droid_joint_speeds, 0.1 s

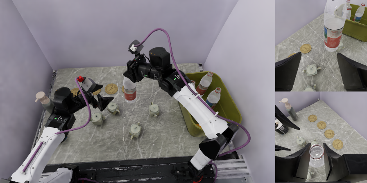R joints 34 95 108 -31 -19 -4, 366 10 408, 57 77 -28, 80 -60 -2, 28. L joints -15 63 53 4 37 5, 320 118 323, 61 -78 -9, -79 -62 -1, 85. Camera -124 -5 955, 57 -4 -82, -6 -100 0

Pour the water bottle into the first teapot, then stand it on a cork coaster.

[0.02, 0.11, 0.11, -0.03, -0.04, 0.00, 0.74, -0.05, 0.04, 0.00, 0.09, 0.04, -0.02, 0.00]
